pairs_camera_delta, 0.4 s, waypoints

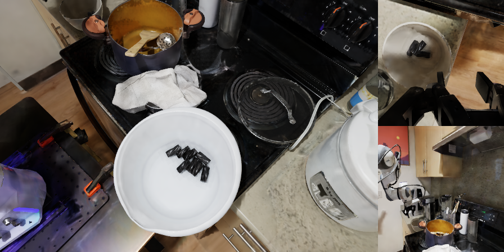R -449 -426 792, 11 30 95, -56 81 -19, 42. Camera 660, 0 -45 -89

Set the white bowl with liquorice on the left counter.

position x=-1 y=-1 z=+0 rotation rx=-0.3 ry=-0.4 rz=-0.3
